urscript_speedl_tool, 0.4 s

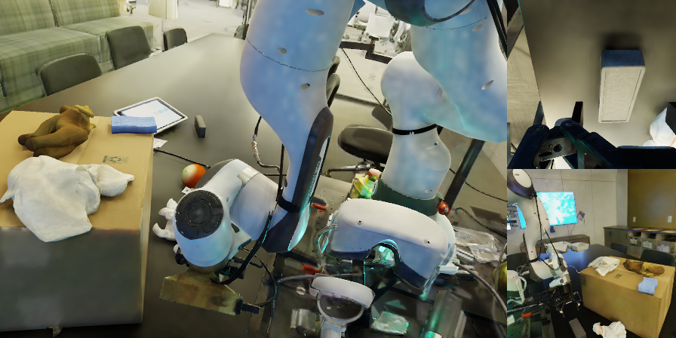R 4 607 554, 9 87 49, -99 1 16, 78. Camera 690, 8 51 86, 99 -16 0

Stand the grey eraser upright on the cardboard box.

speedl(in_tool([0.013, 0.006, 0.064, 0.00, 0.00, 0.00]), a=5)
rq_move(20)
